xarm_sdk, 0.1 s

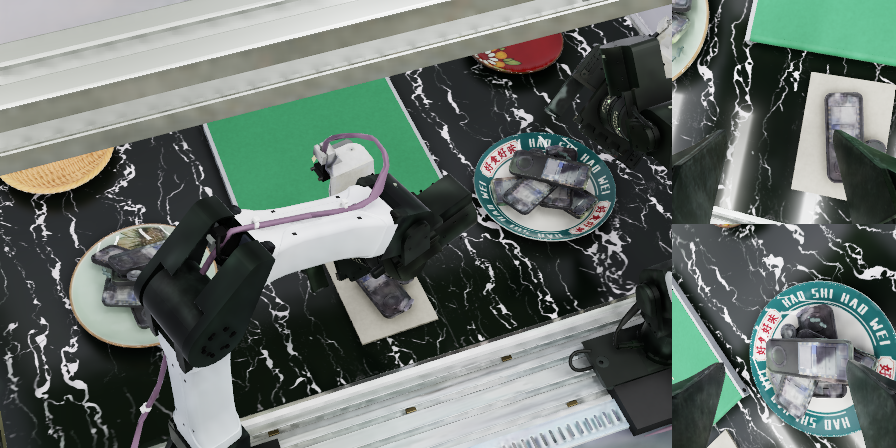R 280 -307 156, 75 -22 -63, -59 -66 -46, 86. L 206 76 135, 78 22 -58, 22 -97 -7, 79. Camera -522 323 1198, 57 -20 -80, -33 -94 0
right.set_servo_cartesian([279.9, -306.8, 156.2, -143.6, -38.7, -66.5])
right.set_gripper_position(846)
left.set_servo_cartesian([206.0, 75.7, 134.8, -173.6, -54.1, 7.7])
left.set_gripper_position(773)

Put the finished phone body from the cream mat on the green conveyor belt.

left.set_servo_cartesian([202.0, 15.8, 96.2, -179.2, -48.8, 12.1])
left.set_gripper_position(761)
